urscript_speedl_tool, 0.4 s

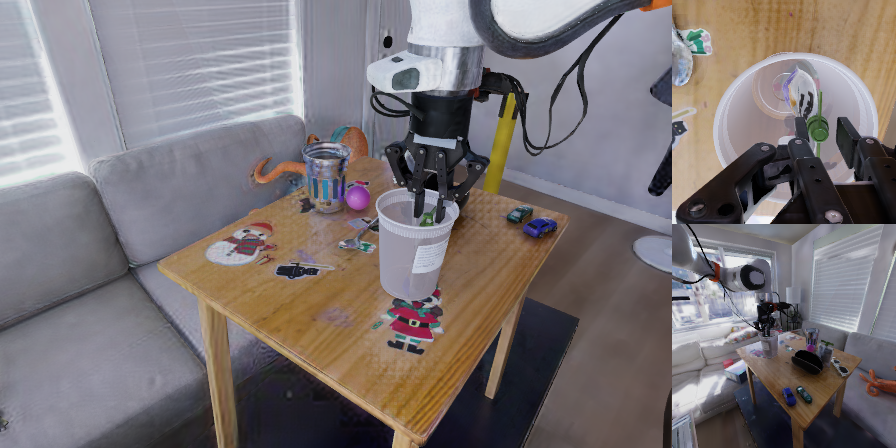R 132 295 527, 2 100 -1, 85 -2 -53, 27. Camera 433, 0 52 86, 100 -1 0

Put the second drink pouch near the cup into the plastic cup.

speedl(in_tool([0.108, -0.061, -0.105, 0.01, 0.00, 0.13]), a=5)
rq_move(126)
